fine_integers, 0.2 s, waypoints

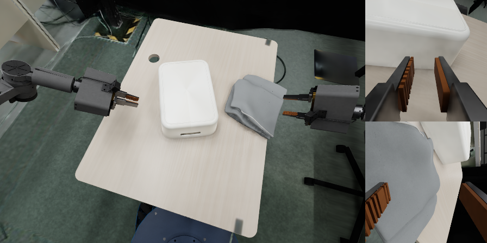R 565 -328 103, 38 78 -50, 45 31 84, 58. L 575 161 113, -4 -88 -47, -98 -7 20, 17. Base. Head 0 67. Camera 301 0 595, 39 1 -92, 1 -100 -1
56513,-32788,10264,9320,24713,15248,5755,57515,16050,11348,16638,-13780,7856,1736,0,0,0,-2,11694

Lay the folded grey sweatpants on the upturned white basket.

55996,-36474,7847,7691,23986,14698,5741,57512,16064,11348,16646,-13790,7857,1740,0,0,-20,0,11667
